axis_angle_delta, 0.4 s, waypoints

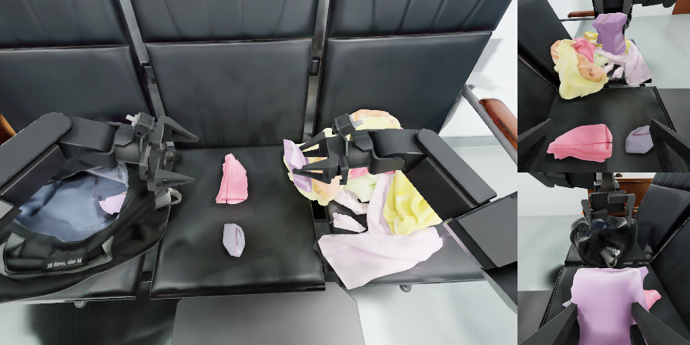R 482 -56 297, 1 97 -24, 100 -1 -1, 41. L 499 171 286, 5 -92 -38, -100 -3 -6, 98. Base. Camera 219 24 695, 51 0 -86, 0 -100 0

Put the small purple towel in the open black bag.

right position: 0.4 1.9 0.8; rotation: 0.97 -0.07 0.22 7.8; gripper: 0.0
left position: 0.2 -9.0 0.1; rotation: -0.98 0.11 -0.16 15.9; gripper: 10.0
base: 0.0 0.0 0.0
